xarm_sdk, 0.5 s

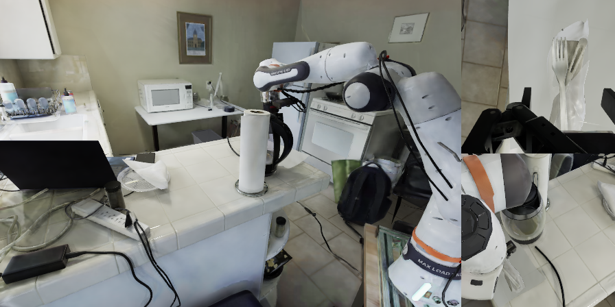R 601 -317 91, -21 5 -98, 34 94 -3, 76. Camera 275 674 468, 45 -79 -42, -86 -50 3
arm.set_servo_cartesian([600.8, -317.4, 91.5, -178.3, -12.2, 159.9])
arm.set_gripper_position(736)

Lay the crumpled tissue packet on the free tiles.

arm.set_servo_cartesian([608.9, -304.4, 78.1, -180.0, -15.2, 160.3])
arm.set_gripper_position(733)
